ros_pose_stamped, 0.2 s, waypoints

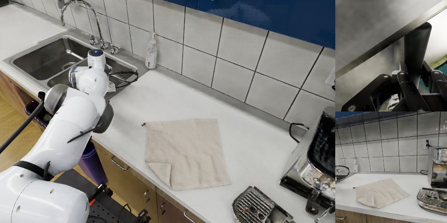R 623 541 -84, 4 24 -97, -81 58 11, 26. Camera 2 -362 832, 58 39 -72, 56 -83 0
pose: {position: {x: 0.6232, y: 0.5405, z: -0.0836}, orientation: {x: -0.446, y: 0.887, z: 0.098, w: 0.075}}
gripper: {position: 0.0256}

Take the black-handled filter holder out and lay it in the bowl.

pose: {position: {x: 0.6215, y: 0.5405, z: -0.0824}, orientation: {x: -0.448, y: 0.886, z: 0.096, w: 0.072}}
gripper: {position: 0.0000}
